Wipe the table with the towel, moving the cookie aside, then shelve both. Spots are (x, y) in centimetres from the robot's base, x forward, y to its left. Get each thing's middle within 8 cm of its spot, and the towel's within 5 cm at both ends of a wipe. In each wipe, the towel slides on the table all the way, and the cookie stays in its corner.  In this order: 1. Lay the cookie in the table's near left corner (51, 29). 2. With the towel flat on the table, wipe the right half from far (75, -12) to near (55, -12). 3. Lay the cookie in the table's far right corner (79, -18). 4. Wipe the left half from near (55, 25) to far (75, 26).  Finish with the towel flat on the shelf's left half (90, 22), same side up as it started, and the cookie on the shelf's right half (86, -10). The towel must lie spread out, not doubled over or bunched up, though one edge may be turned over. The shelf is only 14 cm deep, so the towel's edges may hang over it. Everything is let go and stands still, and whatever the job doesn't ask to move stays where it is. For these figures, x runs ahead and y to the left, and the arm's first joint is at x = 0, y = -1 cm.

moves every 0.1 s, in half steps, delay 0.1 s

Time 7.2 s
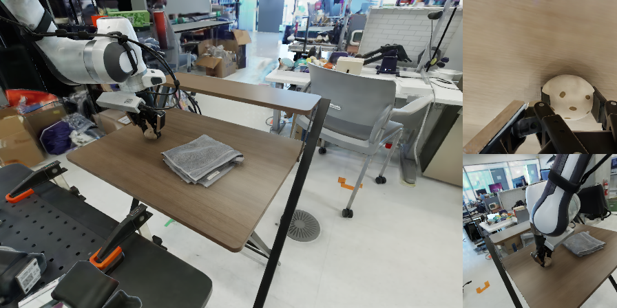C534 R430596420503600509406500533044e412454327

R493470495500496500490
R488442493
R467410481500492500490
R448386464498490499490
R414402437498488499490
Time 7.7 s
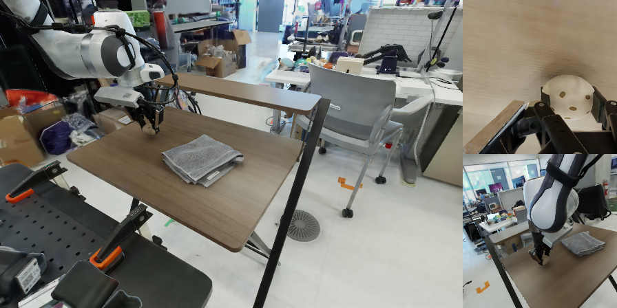C534 R428590421503599510405499531044e411451326

R389426415497486497490
R372462398497486497490
R365484395500488496490
R386518407502494496490
R409540419
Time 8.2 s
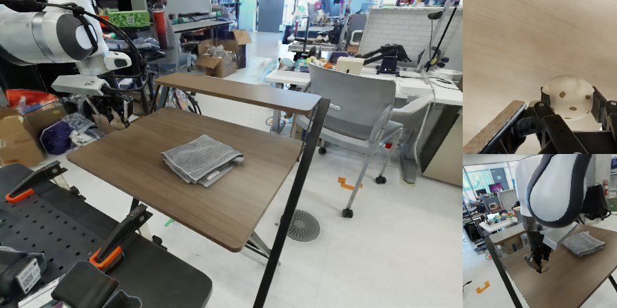C534 R403583409500600508402499520044e403439321

R448554440
R472558459504502495490
R494554480504502495490
R503548493506504496490
R506530501506504496490
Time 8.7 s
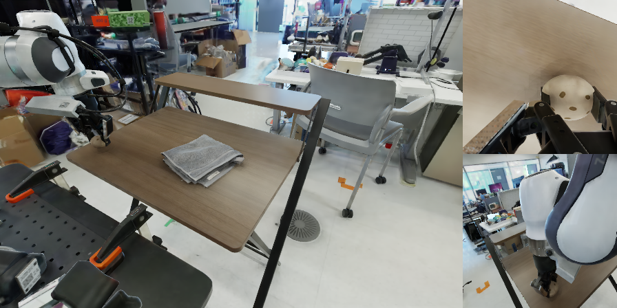C534 R395593401501600507402499519044e397440323

R506514507506504496490
R505504509506504496490
R504498511506504496490
R505498509506504496531
R504500506506504496531
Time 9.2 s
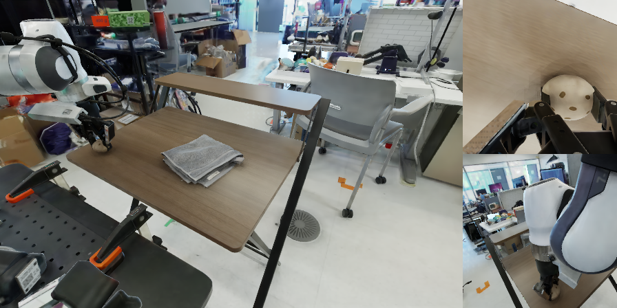C534 R396595401501600508402499519044e397442324

R503500503503504497531
R500500500503502499523
R501500498501500498515
R502500496500500500506
R502500496
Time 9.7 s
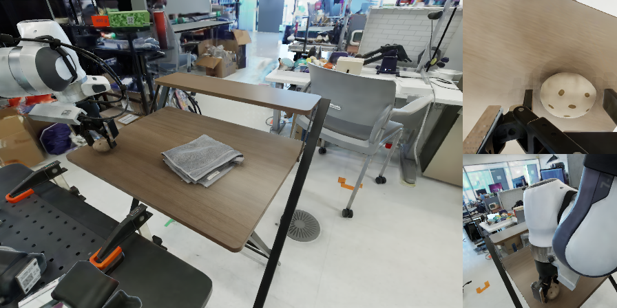C534 R396595402502599510402500520075e396442324

hold
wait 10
R496498498
hold
hold
hold
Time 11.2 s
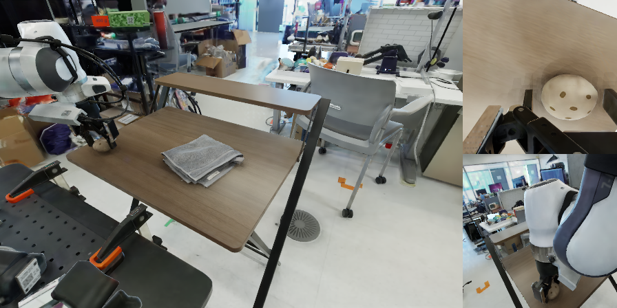C534 R396596402502600510402500521075e396442324

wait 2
R500468500
R500438500
R512412497500502500500
R524396491
R561412476499514497500
R591434467500524496500
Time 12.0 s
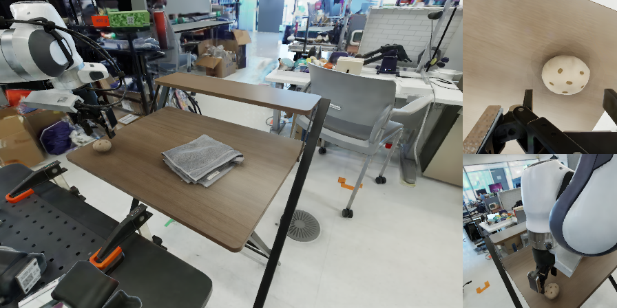C534 R398585404502599512402500522075e398436320

R622460459502534496500
R643476457502542496500
R654486462505546498500
R656490468508548497500
R655496469508550497464
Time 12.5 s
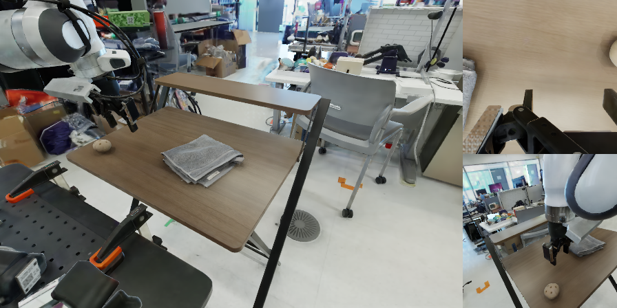C534 R423578398508599513409502541075e404429314

R652500472509550495464
R648504475509548495468
R647510479511548496477
R626516487508540497487
R605520493507534499500
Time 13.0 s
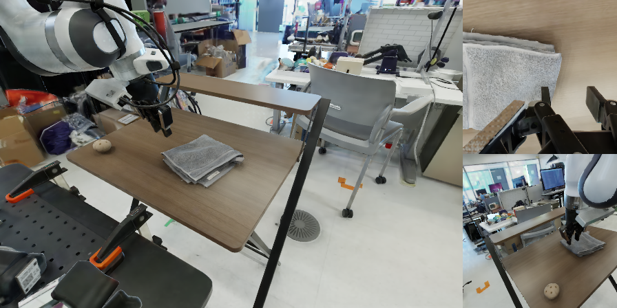C534 R453577390515598515424502565041e411430312

R567520507505524498500
R534516517504514500500
R511514520503510499500
R504512521503506499500
R502512520502506501500
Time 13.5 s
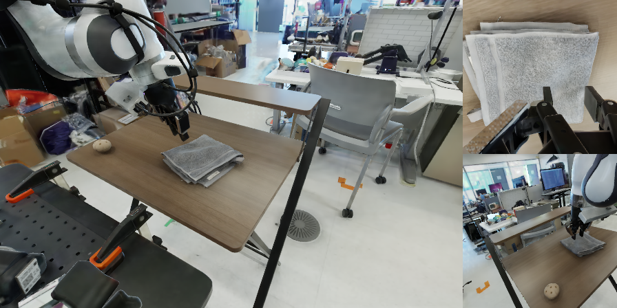C534 R463578388517597516431501572039e415431312

R503512519
R502510516
R502508512
R499506506
hold
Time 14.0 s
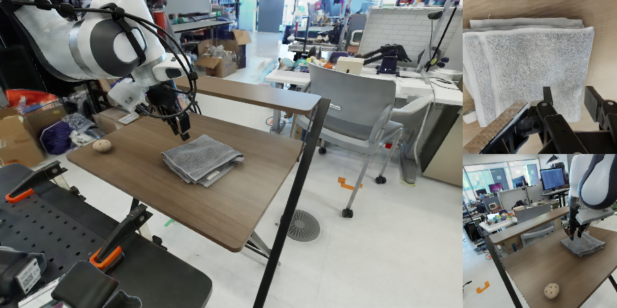C534 R463579391517597516432500574039e415433314

R503498497
R504496495
R502496494
R500496496
R498496495
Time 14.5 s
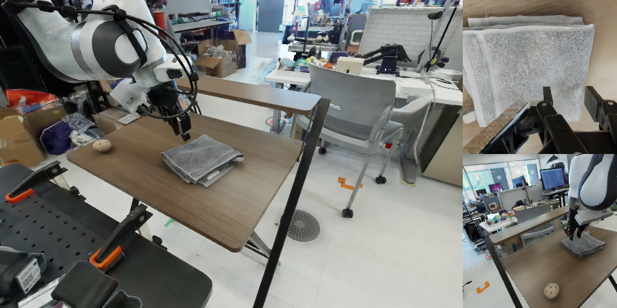C534 R464580391518597516433500574039e415434314

R497498497
R497498497
R498498495
R498496495
R500496496
R499496497
R499496497
R499496497
R511512509
R522530519
R528544525
R533558530
R528564525
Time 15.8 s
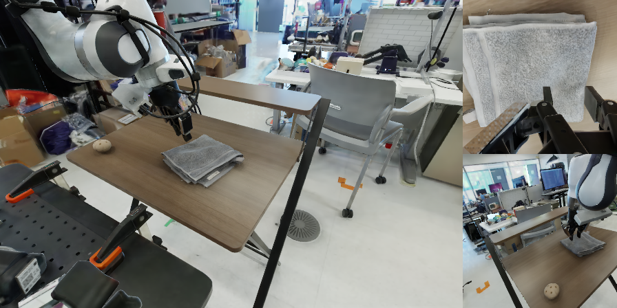C534 R465581392518597515433501574039e415435315

R520566520
R513558516
R506548516
R504542515
R504538517
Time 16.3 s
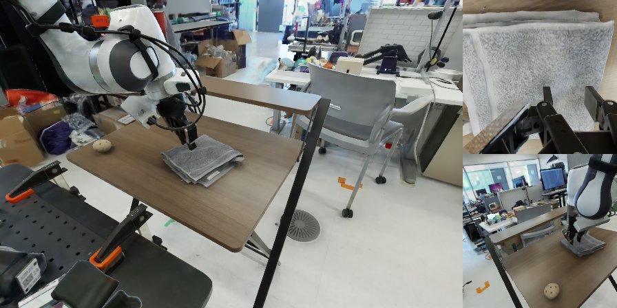C534 R467588392518598513433502574039e417441319

R504532517507500499460
R504526517507500499460
R504522517507500499463
R504520517504500500473
R504520515504500500482
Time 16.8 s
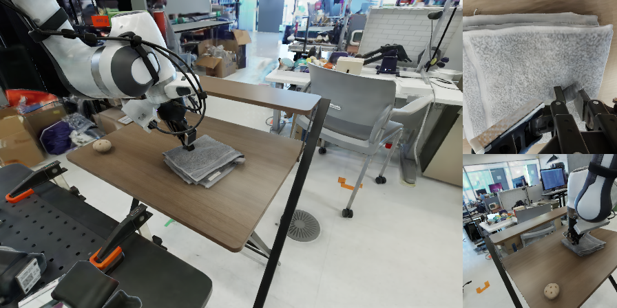C534 R467590392518597513433502574017e417443319

R504520515504500500483
R503518514504500500483
R502514510504500500483
R500514504
R499512502
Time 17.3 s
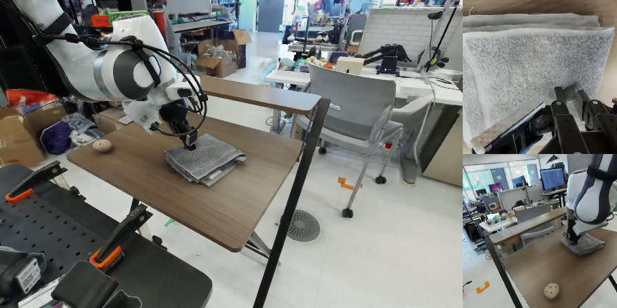C534 R467591394519597516433501574016e417444320

R498510499
R497508497
R497506497
R498506495
R498506495
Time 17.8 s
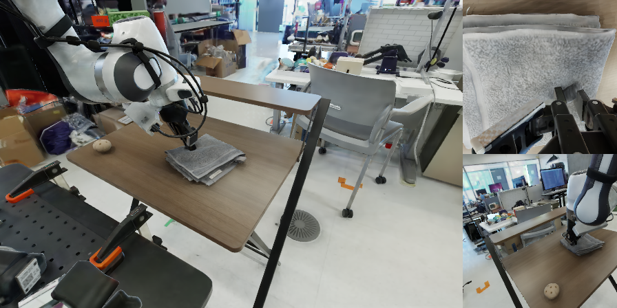C534 R468592394519597516433500574016e418445320

R498506495
R498506495
R498506495
R498506495
R498506495
R498506495
R498506495
R498506495
R498506495
R498506495
R522498505499494502490
R547490518499488502490
R588490534497478501490
R620492546497472501490
R643492553496468500490
R653494560496466498490
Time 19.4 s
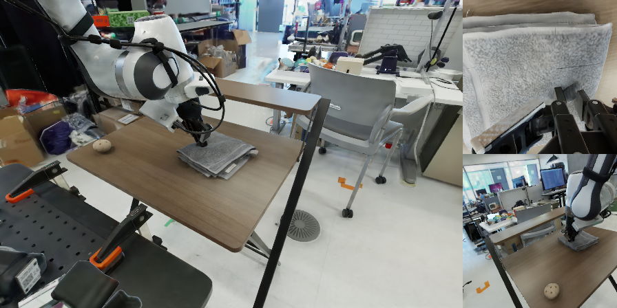C534 R481591400516597519426499567016e427451318

R634496554496468498490
R613496547496470498490
R565496515496478498490
R528494486497484497490
R484492443494488498490
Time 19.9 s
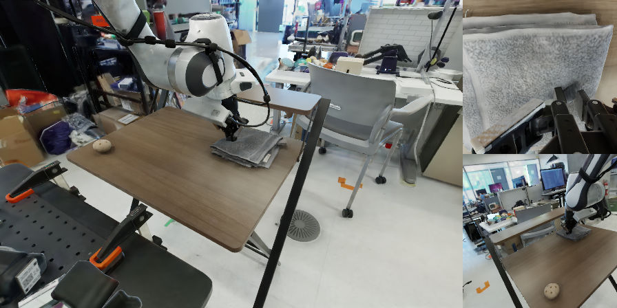C534 R499592406512597522417498556016e439460314

R455492408494492498490
R432492375493492497490
R416490348489494500490
R407488333488494502490
R399486325488496503490
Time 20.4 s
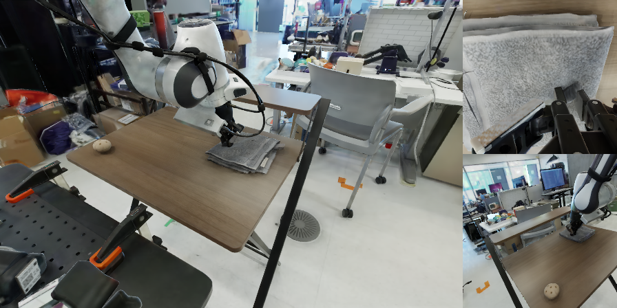C534 R494593397514596525416498554016e439454312

R398486323488496502490
R398486323488496502490
R406486339488496502490
R415486359488498503490
R435484393489498504490
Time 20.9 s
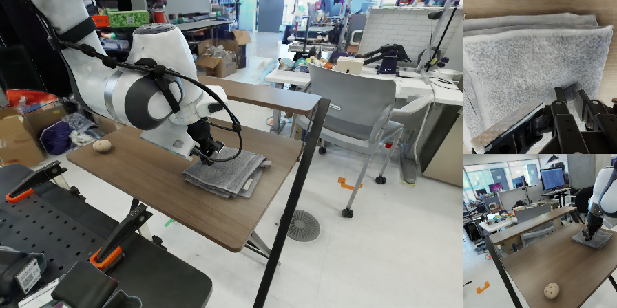C534 R481593375514596524416499554016e437442307

R454484425490498502490
R468484449493496501490
R477486462493496501490
R483486469494496499519
R484484471494496499519
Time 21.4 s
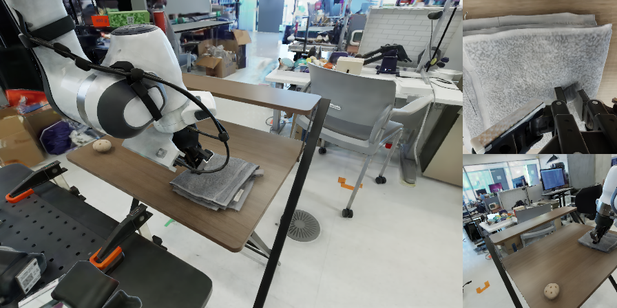C534 R476593367513597522416499554016e435438305

R487486475496498500518
R490486483496500500511
R492496488
R500496500
R505492509
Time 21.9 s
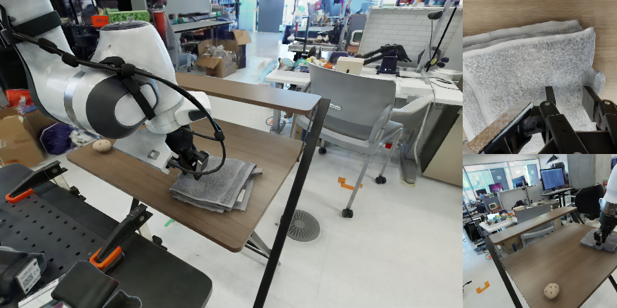C534 R473592362513597520415500552035e434436304

R506492511
R507494509
R508496508
R506500507
R504502506
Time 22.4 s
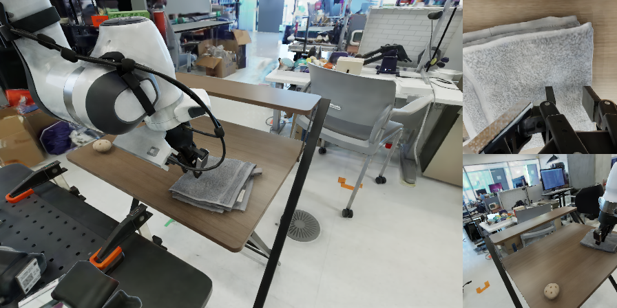C534 R474590363513597520415501553035e433435304

R503504503
R501504503
R499504502
R500506500
R500504500
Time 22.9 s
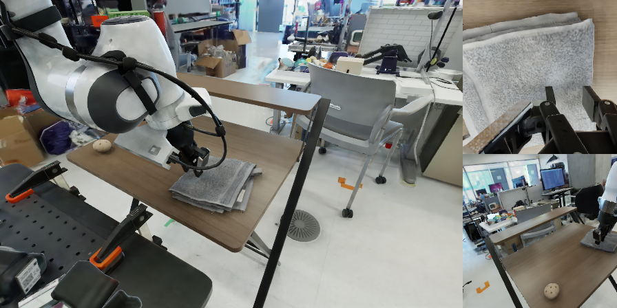C534 R474590364513597520415501553035e433435304

R500504500
R500504500
R500504500
R499504502
R499504502
R500504500
R500504500
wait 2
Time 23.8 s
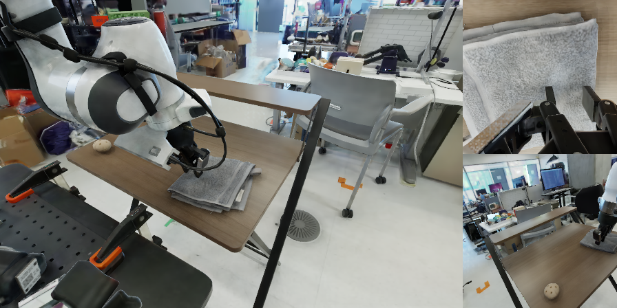C534 R474591364513597520415501553035e433436304

hold
R501496503
R501496503
hold
hold
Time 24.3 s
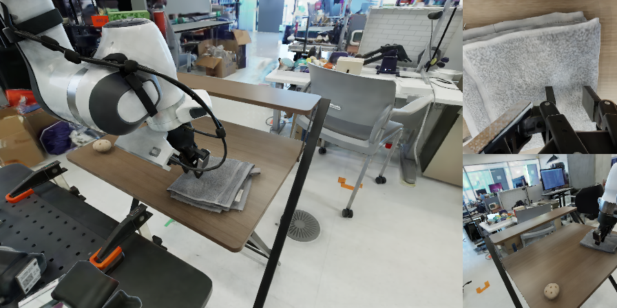C534 R474591364513597520415501553035e434436304

hold
hold
hold
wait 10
R499468497
R499438497
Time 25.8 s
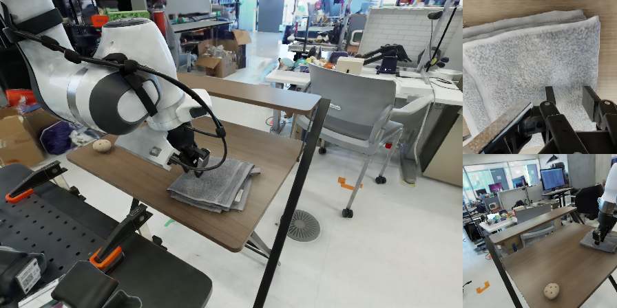C534 R474590364513597520415501553035e433434303

R487414501
R470402500497498501500
R428422510495492502540
R394446519494486504540
R359472533492482503540
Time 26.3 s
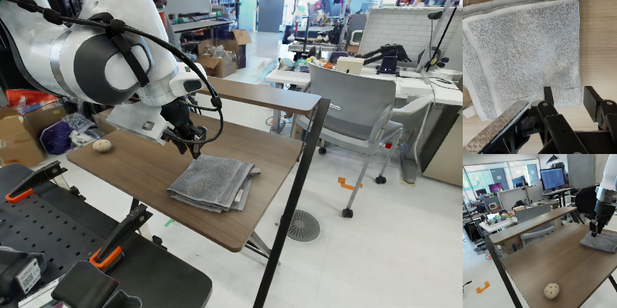C534 R471578368514596523414500551042e428427300

R340488542492480503540
R334494546492478503532
R339494545491478500523
R347494545492480499515
R354492545492480499506
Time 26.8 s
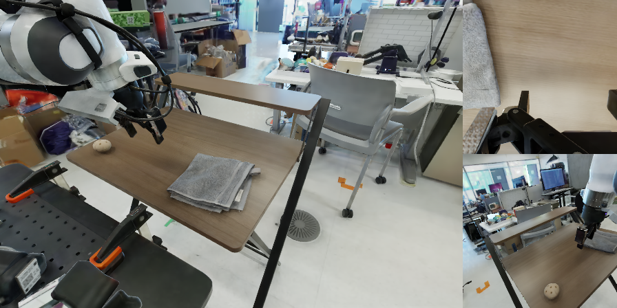C534 R441575379508597523407499537085e415423304

R353492547492480499500
R357492549492480499500
R359494554493480497500
R362494558493480497500
R384498552494484498500
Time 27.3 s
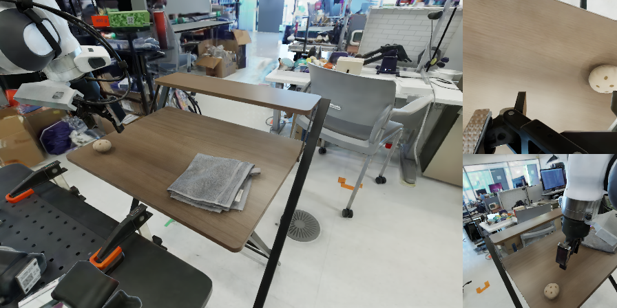C534 R410574389504597523403499522088e401423308

R407502544494488498500
R451508527494494498500
R483514514494498498500
R503516508494500498500
R509516504494502498500
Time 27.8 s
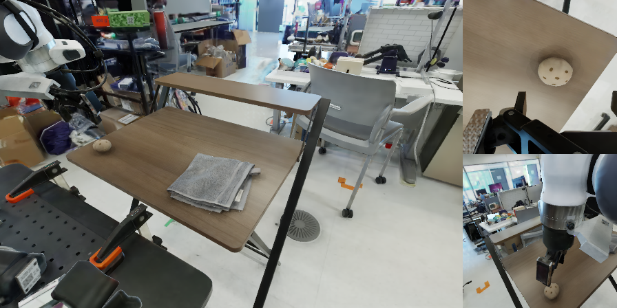C534 R394572396502597522401499515088e393423310

R507516503
R506514502
R503512503
R500508504
R497504503
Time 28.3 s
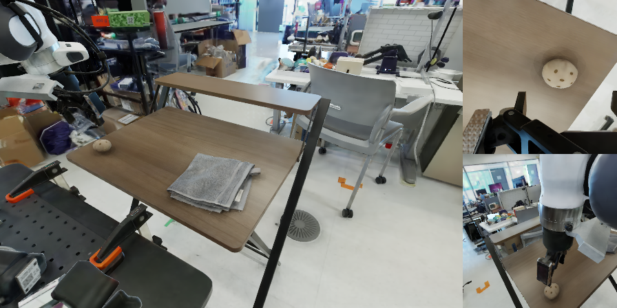C534 R396573396503598520401500515088e393424311

hold
hold
hold
R503498497
R503498497
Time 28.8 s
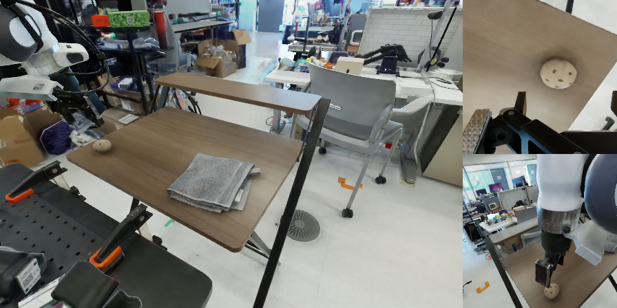C534 R395574396504598520401500516088e392425312

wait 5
R500522504
R502548510
R503578519
R505604528
R505602535
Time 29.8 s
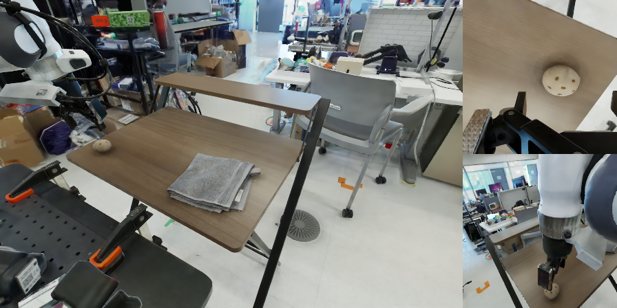C534 R396579396504598518401501516088e392428314

R504592537
R503574534
R501558533506500501500
R501538529506500501500
R499522522
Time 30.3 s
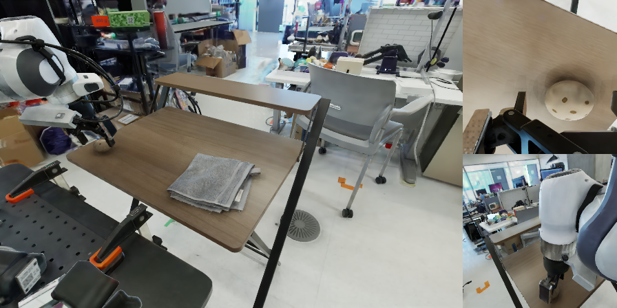C534 R396593398503598518401501516088e393438322

R499512517
R500506515
R499504513504500500460
R499506513504500500460
R499506508504500500460
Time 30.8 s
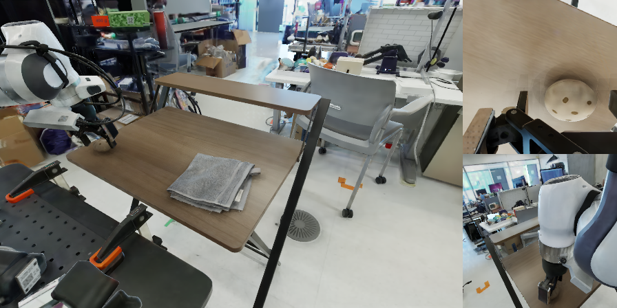C534 R396594400503598519401500515080e393440324

R499506506503500499460
R498504504502500501460
R499502502500500500460
R499500502500500500460
R498498499500500500460
